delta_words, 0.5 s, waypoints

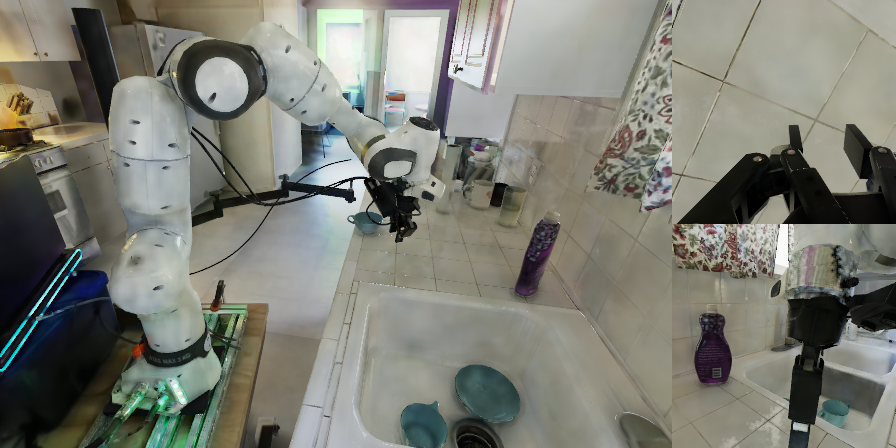R 184 459 834, -3 96 26, -29 -26 92, 38. Camera 553, 1 46 89, 100 -2 0

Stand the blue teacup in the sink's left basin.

R left 31 up 7 away 128 tipnear 3 ccw 13 tipleft 2 open 1
